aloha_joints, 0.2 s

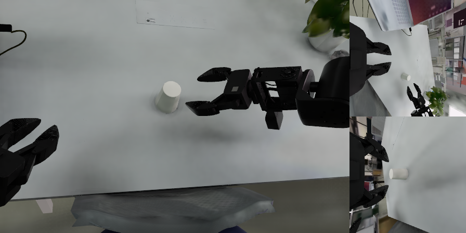R joints -76 -41 101 -92 109 -21 -3, 525 -17 110, 36 63 -69, -86 50 1, 85. L joints 27 26 33 -148 21 65 -34, 383 310 216, 73 -34 -59, -42 -91 0, 25. Camera 171 201 701, 42 -24 -88, -11 -97 22
[0.477, 0.448, 0.571, -2.586, 0.366, 1.134, -0.602, 0.27, -1.332, -0.707, 1.769, -1.608, 1.898, -0.373, -0.049, 0.91]

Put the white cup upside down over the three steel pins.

done
